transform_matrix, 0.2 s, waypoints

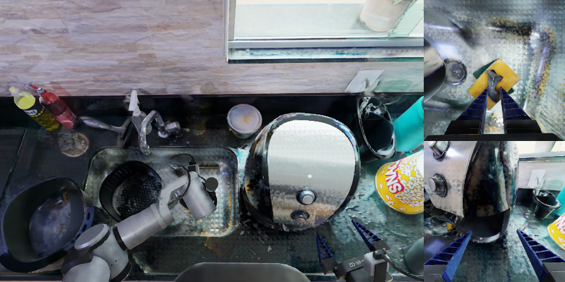R 249 -310 290, 93 29 -25, 30 -96 1, 103. L 393 70 50, 26 3 -96, 15 -99 1, 29. Camera 139 -2 1027, 45 2 -89, 0 -100 -3
right matrix: 0.236 0.296 0.926 0.249 0.080 -0.955 0.285 -0.310 0.968 0.006 -0.249 0.290; gripper: 0.103
left matrix: 0.953 0.153 0.262 0.393 0.149 -0.988 0.033 0.070 0.264 0.007 -0.965 0.050; gripper: 0.029

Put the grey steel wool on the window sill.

left matrix: 0.955 0.152 0.255 0.392 0.148 -0.988 0.035 0.070 0.257 0.004 -0.966 0.048; gripper: 0.000
